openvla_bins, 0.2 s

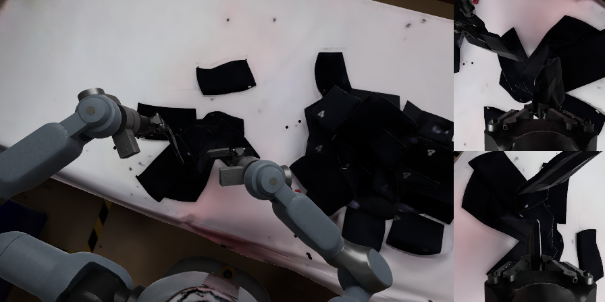R 6 16 1082, -28 -18 94, -4 -98 -20, 16. L -180 -64 1030, 34 3 94, -87 38 30, 9. Camera 1228, 0 -34 -94

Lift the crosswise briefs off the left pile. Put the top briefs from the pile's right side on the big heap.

132 110 114 138 129 128 0 137 122 123 129 129 127 0
